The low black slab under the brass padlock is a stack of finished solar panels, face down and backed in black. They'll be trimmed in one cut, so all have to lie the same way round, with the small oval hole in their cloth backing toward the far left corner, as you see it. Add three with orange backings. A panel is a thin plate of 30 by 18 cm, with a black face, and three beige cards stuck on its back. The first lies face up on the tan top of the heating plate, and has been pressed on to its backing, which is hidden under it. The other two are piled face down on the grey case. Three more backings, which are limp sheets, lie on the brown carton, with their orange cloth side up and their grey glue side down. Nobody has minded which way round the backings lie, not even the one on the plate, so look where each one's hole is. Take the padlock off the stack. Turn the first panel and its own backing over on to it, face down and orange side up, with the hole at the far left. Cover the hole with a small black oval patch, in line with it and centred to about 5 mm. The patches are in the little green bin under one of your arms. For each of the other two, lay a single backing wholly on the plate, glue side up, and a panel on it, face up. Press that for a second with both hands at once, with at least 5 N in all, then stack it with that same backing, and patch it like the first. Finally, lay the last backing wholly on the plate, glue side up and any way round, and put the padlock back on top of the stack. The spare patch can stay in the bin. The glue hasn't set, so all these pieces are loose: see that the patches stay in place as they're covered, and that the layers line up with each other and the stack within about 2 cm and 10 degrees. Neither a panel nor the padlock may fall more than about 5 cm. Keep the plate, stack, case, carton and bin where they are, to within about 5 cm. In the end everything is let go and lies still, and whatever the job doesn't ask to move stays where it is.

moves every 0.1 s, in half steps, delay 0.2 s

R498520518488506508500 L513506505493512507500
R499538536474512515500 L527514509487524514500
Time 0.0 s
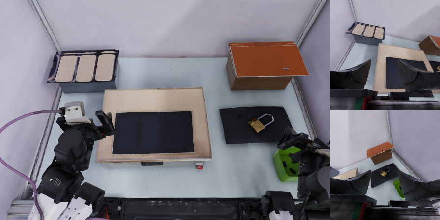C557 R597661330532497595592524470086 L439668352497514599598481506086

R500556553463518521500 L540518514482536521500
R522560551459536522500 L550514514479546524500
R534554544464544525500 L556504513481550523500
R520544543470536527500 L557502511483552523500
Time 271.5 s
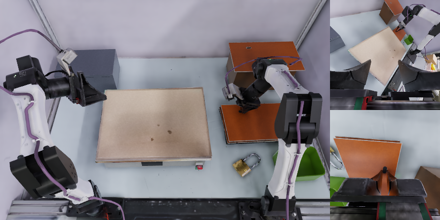C557 R576720385459591492487503599012 L443659368580536549561453436086

R501496504
R501496504
R501496504
R500496502
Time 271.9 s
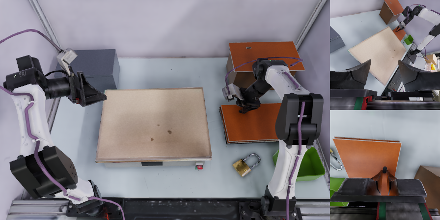C557 R576720385459591493488502599012 L443659368580536549561453436086

R500498500
hold
R500502500
hold
R500504500
R500504500500500500514
R500504500500500500506
R500504500500500500505
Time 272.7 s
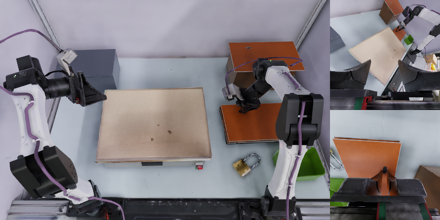C557 R576720385459591494489501599012 L443659368580536549561453436086

R500504498
R500504498
R499504496
R501504496
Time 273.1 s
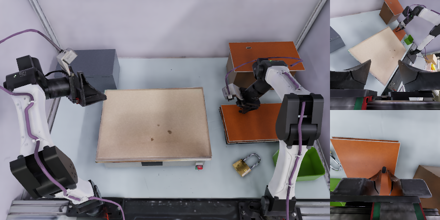C557 R576720386459591495489500599018 L443659368580536549561453436086

R499490496
R500474498
R509440498
R515408497
R515416497
R511444488
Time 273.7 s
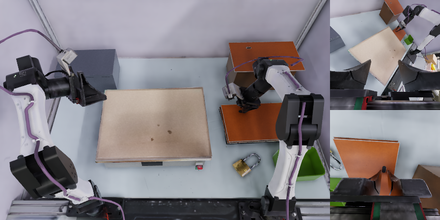C557 R576716387459591496489499599018 L443659368580536549561453436086

R511476478492500500500
R510484482492500498500
R511484488
R510484492
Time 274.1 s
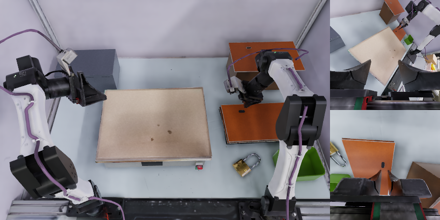C557 R576711387459591495489500599018 L443659368580536549561453436086

R509486496
R508490500
R506494501
R504498501
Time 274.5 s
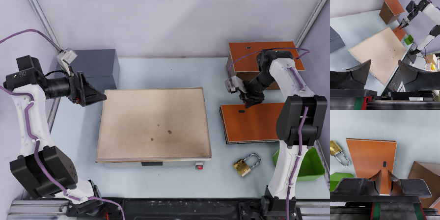C557 R577709386458591494489502599018 L443659368580536549561453436086

hold
hold
hold
R509490506507512506505
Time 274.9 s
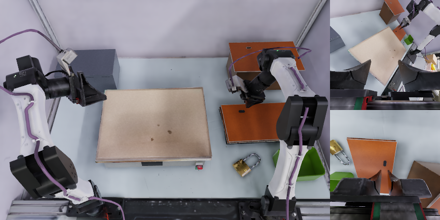C557 R577709386459591494489502599018 L443659368580536549561453436086

R514480511512526513505
R520470514516538520506
R517462518519544526500
R509462524523546529500
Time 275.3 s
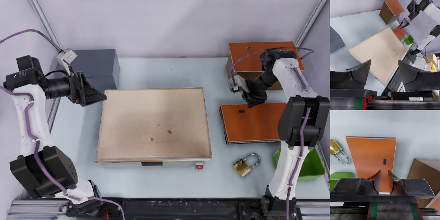C557 R580707385457590499496499600023 L443659368580536549561453436086

R505464527522546531500
R502466529522546533500
R503464533522548533500
R505462536524548533505
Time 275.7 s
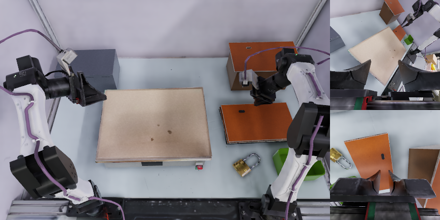C557 R584702386452586514515492599024 L443659368580536549561453436086

R505460536524548533505
R505458536526546534506
R507456538526546534500
R509454538528546534500
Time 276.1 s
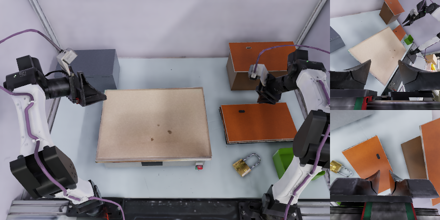C557 R588697387449578536542487590029 L443659368580536549561453436086

R510454541528546534500
R512452541528546532500
R514450542528544532500
R514448542530544533505
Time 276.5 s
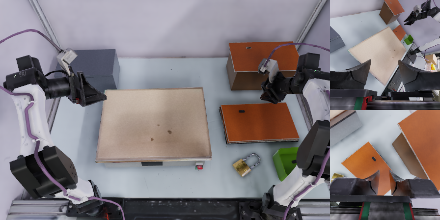C557 R590693389450570552561485578030 L443659368580536549561453436086

R516448540530544533505
R518448540531546531505
R520444541531546529500
R526444542531548527500
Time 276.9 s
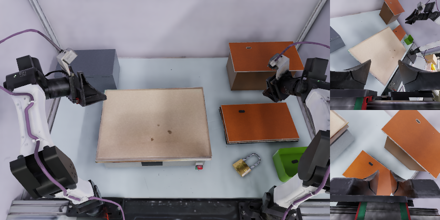C557 R593689391456559568578487561035 L443659368580536549561453436086

R531444541531550527500
R535444540531550527500
R537442538531552527500
R538440536532552525500
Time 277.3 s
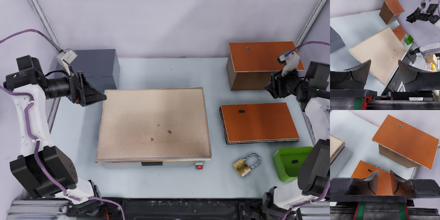C557 R595684394466548581590492542036 L443659368580536549561453436086

R538440534532552525500
R536438532532552525500
R533440531532552525500
R533440531534552525500
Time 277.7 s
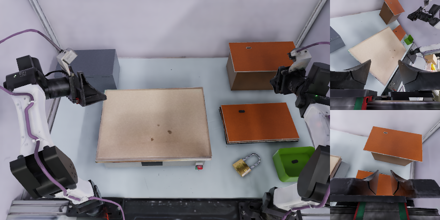C557 R601678396485537592599501516036 L443659368580536549561453436086

R529440528534550525500
R522450525529538518500
R514458519524524511500
R507466516521514506500
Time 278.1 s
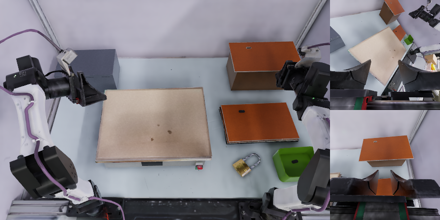C557 R605674399501530595600509497036 L443659368580536549561453436086

R502472513518508504500
R500474512516504501500
R496476511516502501500
R496476511514502501500
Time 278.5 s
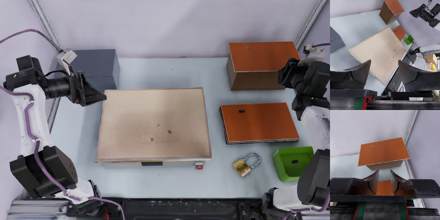C557 R607672399507527596599512489036 L443659368580536549561453436086

R498478510513502498500
R500478508511500498500
R501484504509500498500
R502492502
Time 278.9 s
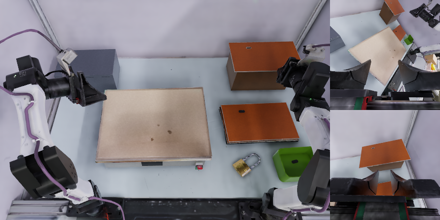C557 R606670401508523597598513489036 L443659368580536549561453436086

hold
hold
R500504500
R500504500
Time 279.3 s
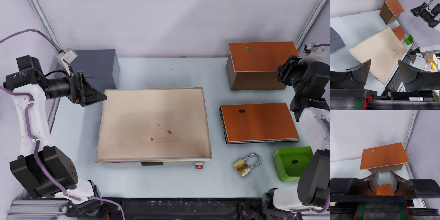C557 R606669401508520598599513489036 L443659368580536549561453436086

R500504500
R500504500
R500504500
R500504500
R500504500
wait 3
R500504500
hold
R499512504505504515500
R501520506511510529500
R502528511516514542500
R501530515521516547500
R504522521527518550500
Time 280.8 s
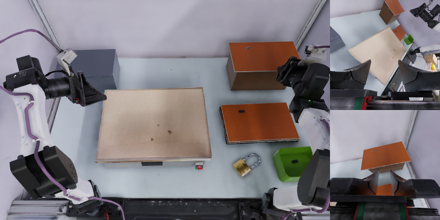C557 R605672401509520598597521487036 L443659368580536549561453436086

R504520521528520553500
R506514522530520553500
R506510522532520553500
R506508522534520552500
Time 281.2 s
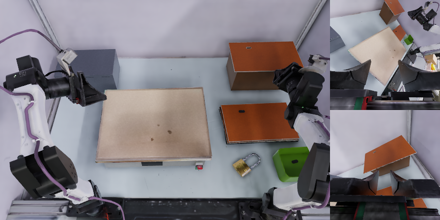C557 R606678402514515598588544481036 L443659368580536549561453436086

R504510521534520552500
R504510519532520553500
R505508517532522553500
R507506516534522554500
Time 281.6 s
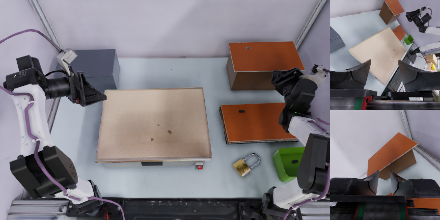C557 R606683405521508597572566479036 L443659368580536549561453436086

R507510514532522553500
R508514512532522553500
R510514512532522553500
R508514510532522551500
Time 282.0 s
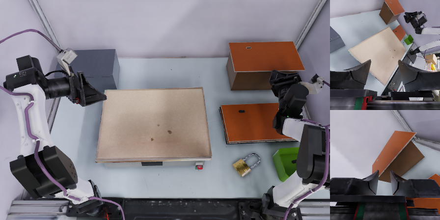C557 R606686407529504596552583481036 L443659368580536549561453436086

R508514510532522551500
R509516508532522553500
R511514508532522553500
R511514508529520549500
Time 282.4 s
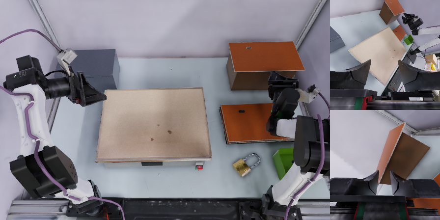C557 R606690409538501593529595487036 L443659368580536549561453436086

R510514510527520546500
R509506516522516535500
R509500524519512526500
R508488530515508515500
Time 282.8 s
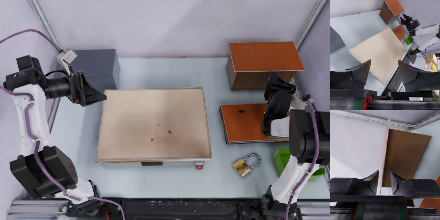C557 R606694410545502589510599493036 L443659368580536549561453436086

R508482532514506509500
R505486527511504504500
R502492521507504504500
R502496519505502503500
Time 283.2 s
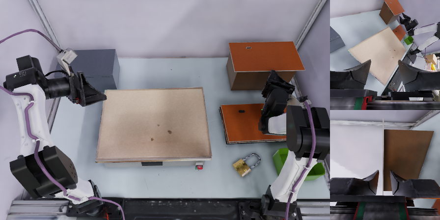C557 R607694414548501588502600498036 L443659368580536549561453436086

R502494521
R501496525
R501500525
R501506516
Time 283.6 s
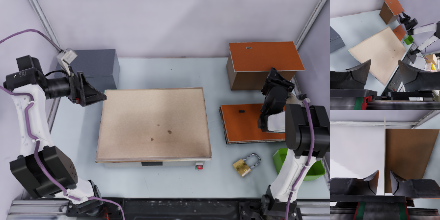C557 R607692417548499587501600501036 L443659368580536549561453436086

R500508512
R500510508
R500510508
R500510508
